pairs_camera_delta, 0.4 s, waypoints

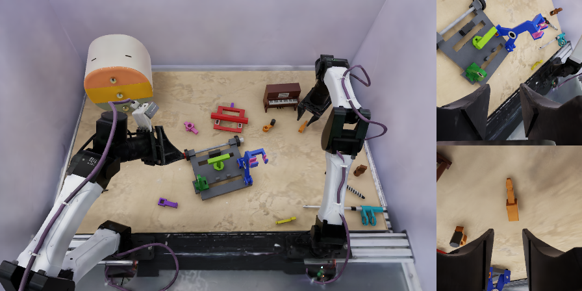R 329 -99 1097, -2 49 87, 76 57 -30, 36. L -120 22 805, 73 -17 67, 68 5 -73, 38. Camera 966, 0 -49 -87

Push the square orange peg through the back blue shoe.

R: position x=+1 y=+21 z=+27 rotation rx=-5.4 ry=-1.9 rz=-4.1 grip=-1 | L: position x=+0 y=+0 z=+0 rotation rx=+0.0 ry=-0.1 rz=+0.0 grip=+1
